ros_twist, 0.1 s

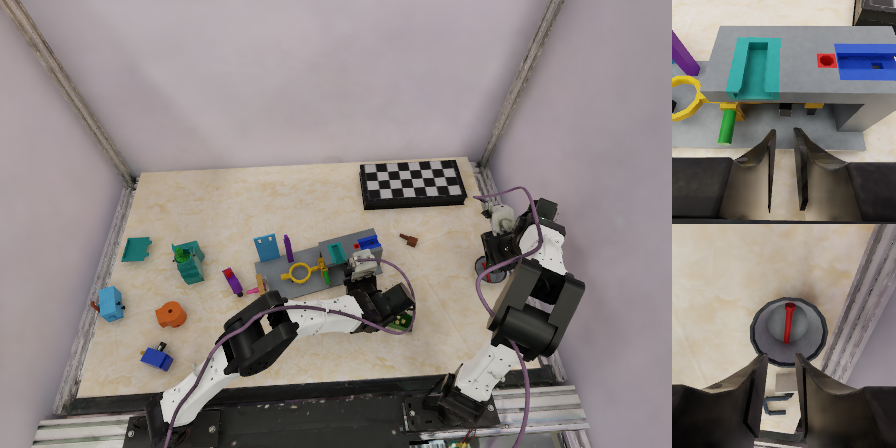R 320 -479 87, 39 9 -92, 21 -98 -1, 30. L 341 -111 52, 93 24 -26, 25 -97 1, 20. Camera -131 -43 983, 56 -3 -83, -6 -100 0

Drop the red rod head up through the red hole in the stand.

right_twist: {linear: {x: 0.000, y: 0.000, z: 0.000}, angular: {x: 0.00, y: 0.00, z: 0.00}}
right_gripper: {position: 0.029}
left_twist: {linear: {x: 0.000, y: 0.000, z: 0.000}, angular: {x: 0.00, y: 0.00, z: 0.00}}
left_gripper: {position: 0.019}
